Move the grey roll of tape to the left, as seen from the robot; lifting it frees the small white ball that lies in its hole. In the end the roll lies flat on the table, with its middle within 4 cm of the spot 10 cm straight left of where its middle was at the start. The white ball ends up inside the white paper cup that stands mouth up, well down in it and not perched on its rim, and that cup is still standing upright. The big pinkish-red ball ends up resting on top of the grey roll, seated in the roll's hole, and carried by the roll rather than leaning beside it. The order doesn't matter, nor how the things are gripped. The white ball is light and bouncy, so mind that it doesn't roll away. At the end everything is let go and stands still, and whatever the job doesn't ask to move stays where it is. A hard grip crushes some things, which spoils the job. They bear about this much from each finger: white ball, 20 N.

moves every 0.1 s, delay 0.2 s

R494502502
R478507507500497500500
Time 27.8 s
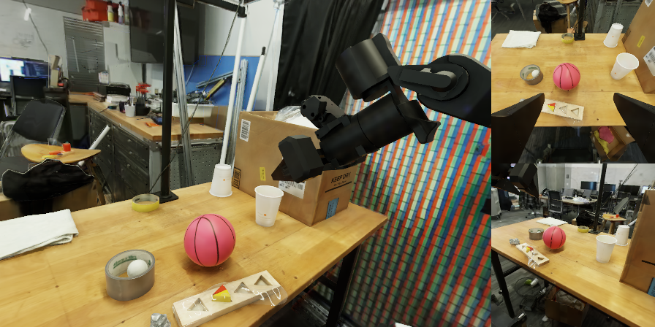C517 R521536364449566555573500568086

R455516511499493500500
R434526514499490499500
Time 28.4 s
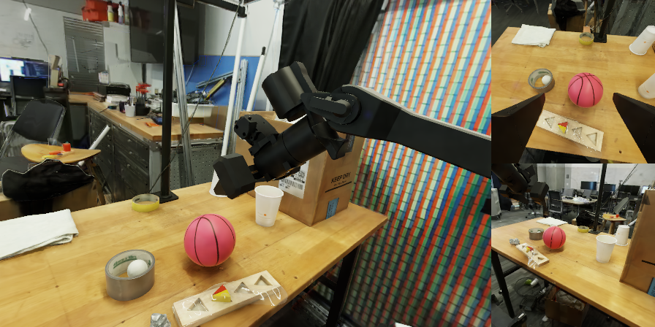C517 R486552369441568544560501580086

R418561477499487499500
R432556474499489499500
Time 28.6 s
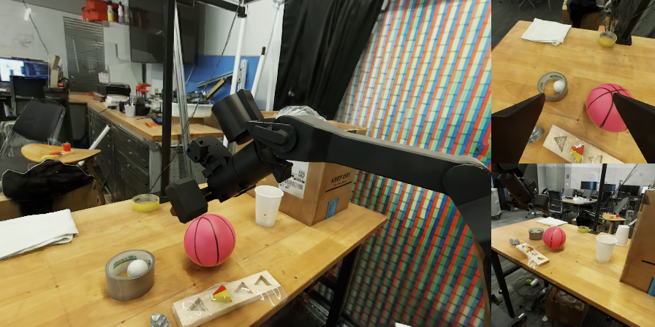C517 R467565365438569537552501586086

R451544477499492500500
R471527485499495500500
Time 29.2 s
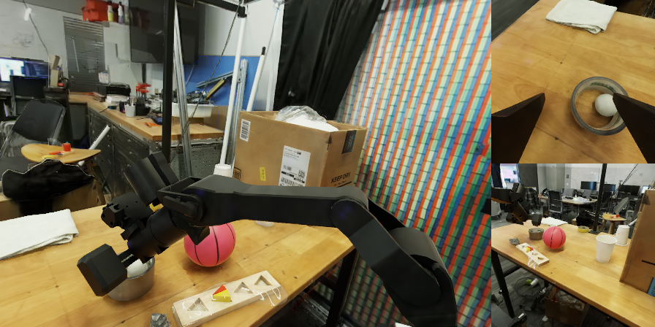C517 R445585356434570527540502592086

hold
hold
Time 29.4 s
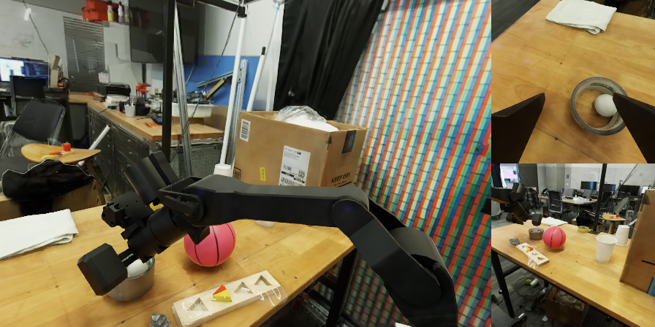C517 R445584356434570528540502592086

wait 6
R498505500500500500494
R495512500500500500494
R494514501500500500488
R494515500500500500488
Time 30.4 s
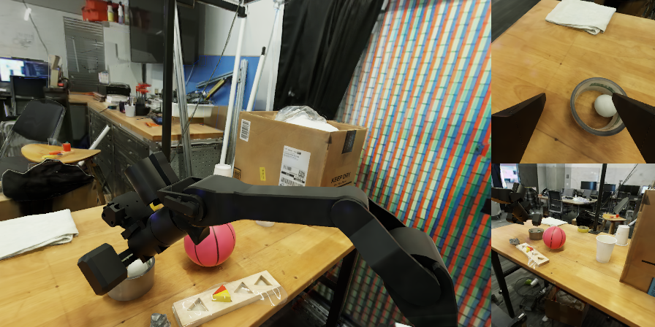C517 R445585356434570528540502592080

R494514500500500500494
R495515500500500500488
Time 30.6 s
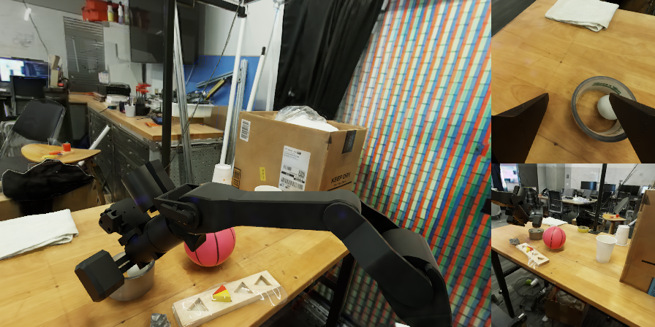C517 R444588356434570527540502592068

R495514500501500500488
R495511500501500500488
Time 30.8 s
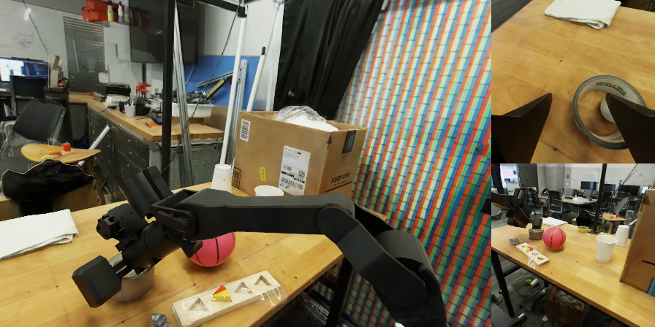C517 R443591356434570527540502592064

R497509501500500499488
R498506501500500500488
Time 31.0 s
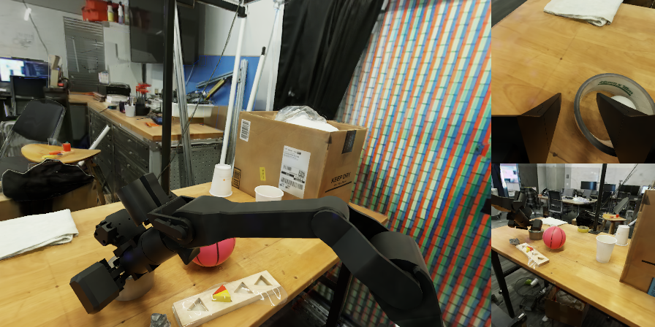C517 R442594356434570528540502592049

R499502500500500500488
R499501499500500500488
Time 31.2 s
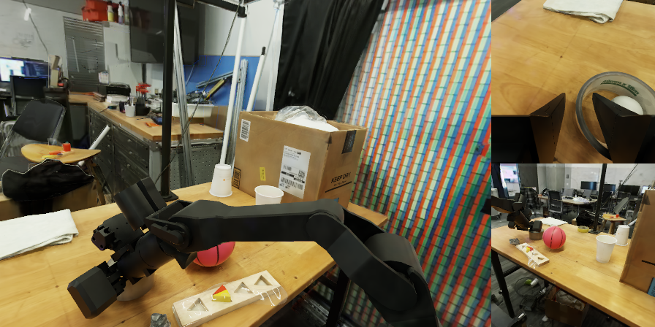C517 R441595356434570528540501592034

R500500500500500500494
R501502501500500500491
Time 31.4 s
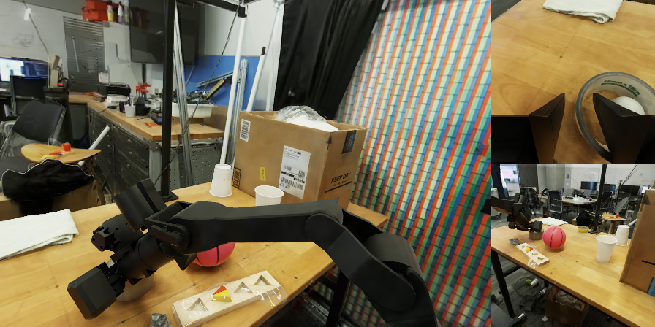C517 R441595356434570528540501591014

R501501501500500500488
R500502499500500500490
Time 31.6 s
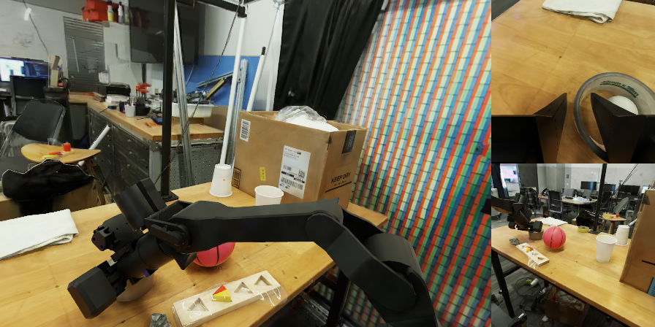C517 R441596356434570528540501591017

R500501499500500500493
R500501500500500499492
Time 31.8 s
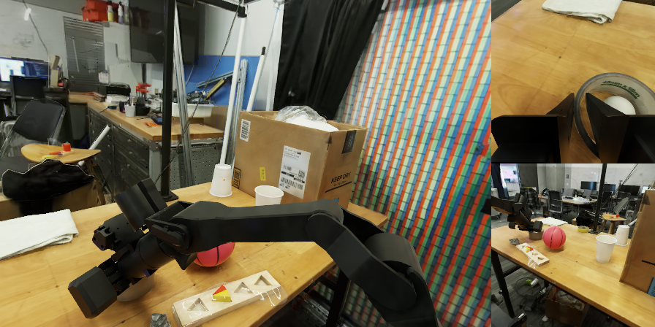C517 R441595356434570528540501591013

R500502501500500499493
R499500499500500500495
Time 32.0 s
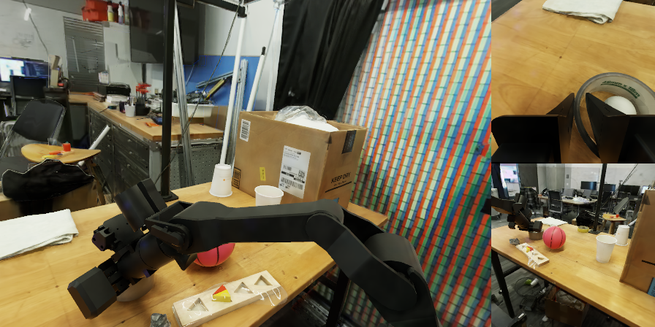C517 R441595356434570528540501591011

R500500500500500500495
R500494500500500500504
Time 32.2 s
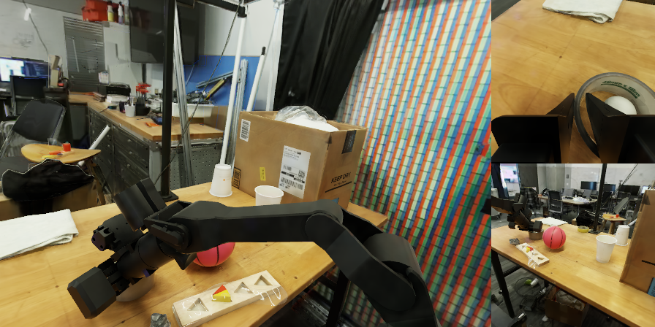C517 R441596356434570528540501591011

R501486500
R500465501
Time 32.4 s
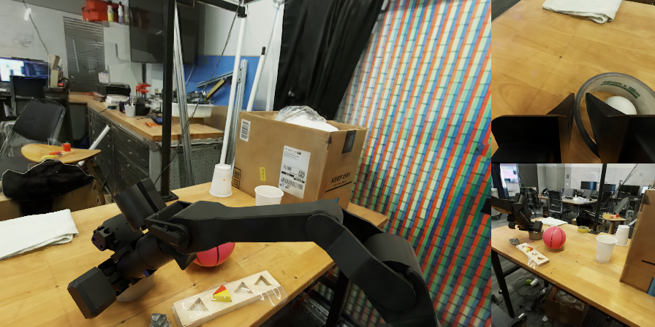C517 R441596356434570528540501591011

R500447501
R500462501
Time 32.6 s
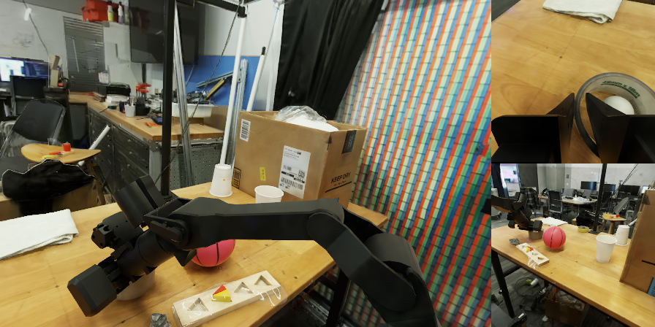C517 R441593356435571528540501591011

R500486500
hold
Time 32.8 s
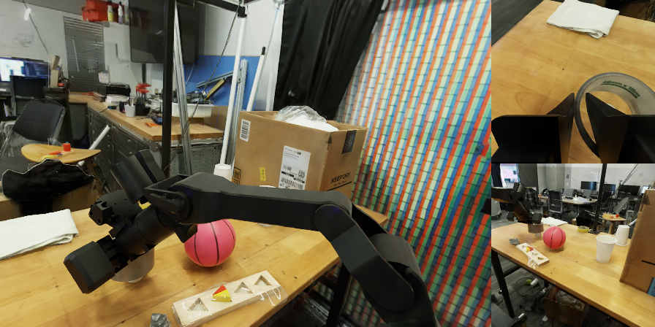C517 R441582356434570528540501592011

hold
R500497500
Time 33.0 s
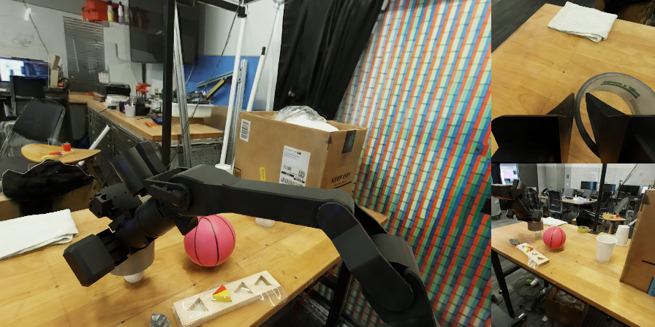C517 R441581356435570528540501592011

R500497500
R500498500
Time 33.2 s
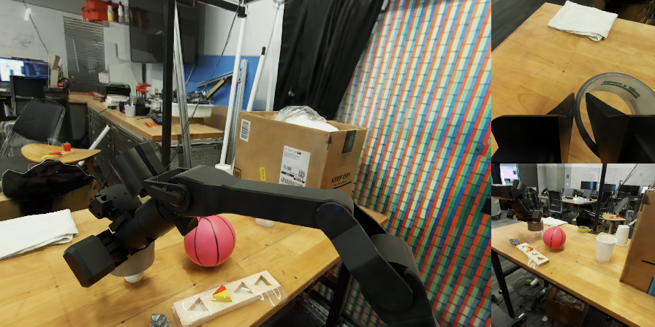C517 R441581356435570528540501592011

hold
hold
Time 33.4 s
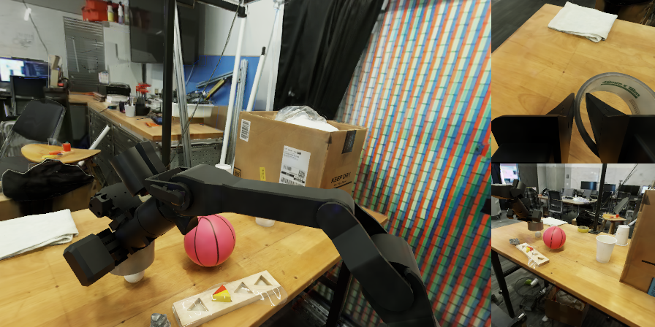C517 R441581356434570528540501592011

R482507483500496500500
R451517446500488501500
R444522431500485502500
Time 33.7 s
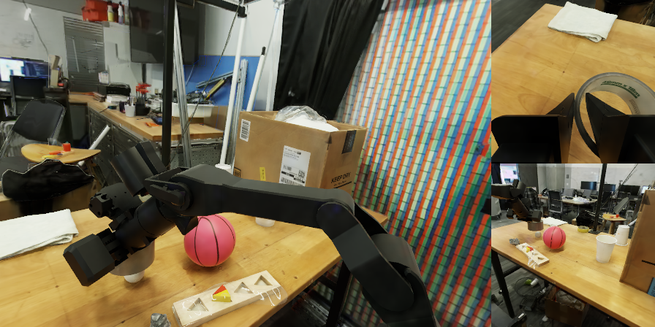C517 R440581355434570528540501592011

R469513457500491501500
R494503492
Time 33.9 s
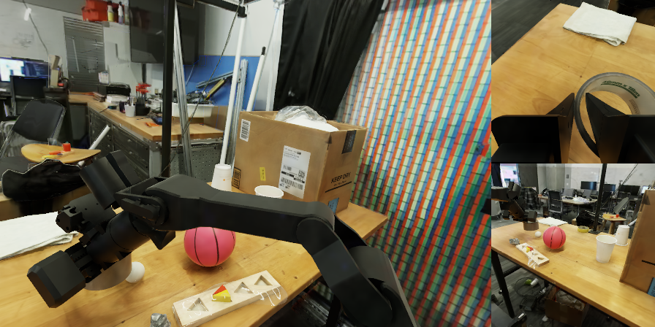C517 R426587338431569519527501596011

R501497505
hold
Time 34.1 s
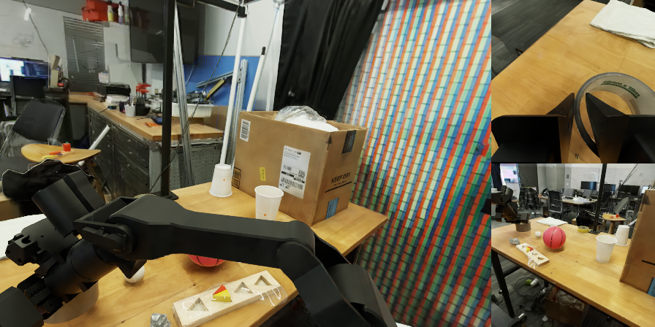C517 R424588337430569518527502596011

R499500498
hold
